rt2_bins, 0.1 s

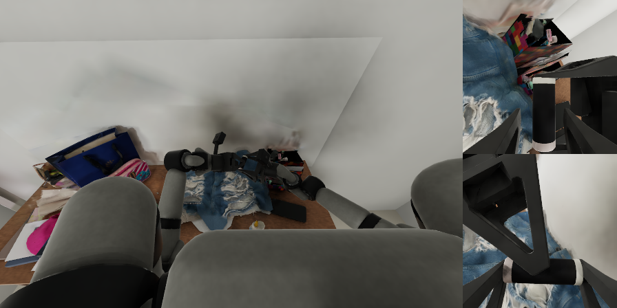R 480 12 192, 43 89 -17, 88 -36 31, 62. L 477 30 197, 39 -79 -47, -46 -61 64, 38. Base. Camera 62 60 679, 69 0 -72, 0 -100 -1

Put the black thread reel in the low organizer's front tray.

0 128 128 128 128 128 128 197 124 139 131 131 128 129 143 128 128 128
